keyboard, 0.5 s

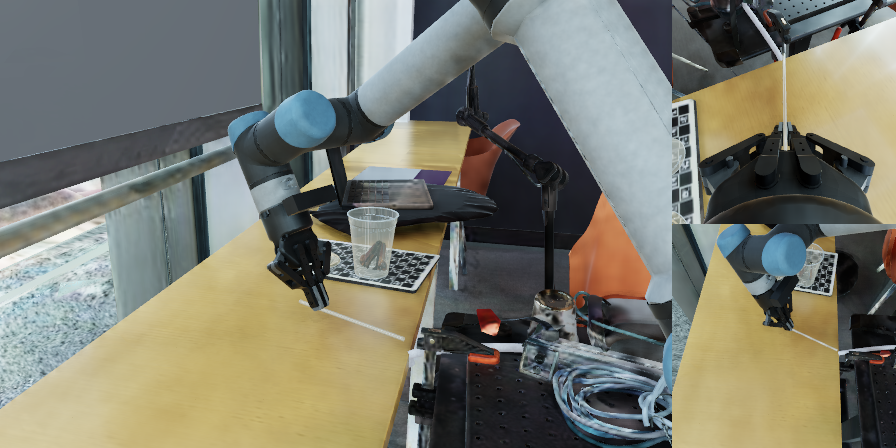R -30 375 820, 37 88 -30, -63 0 -78, 6. Camera 415, 0 30 96, 100 0 0

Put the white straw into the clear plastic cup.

> d7 r102 w60 i16 e9 j3 x6
